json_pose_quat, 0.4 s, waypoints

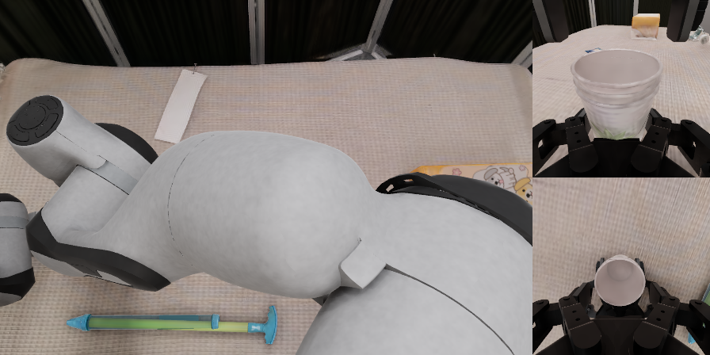R 360 262 132, -1 0 -100, -94 -33 1, 70. L 363 253 38, 31 -89 -34, -94 -33 0, 55. Camera 158 -18 852, 36 3 -93, 7 -100 0
{"right": {"position": [0.360, 0.262, 0.132], "rotation": [0.001, 0.815, -0.580, -0.004], "gripper": 0.070}, "left": {"position": [0.363, 0.253, 0.038], "rotation": [0.330, 0.668, -0.475, 0.468], "gripper": 0.055}}

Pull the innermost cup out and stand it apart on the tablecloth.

{"right": {"position": [0.360, 0.261, 0.114], "rotation": [-0.001, 0.818, -0.576, 0.001]}}
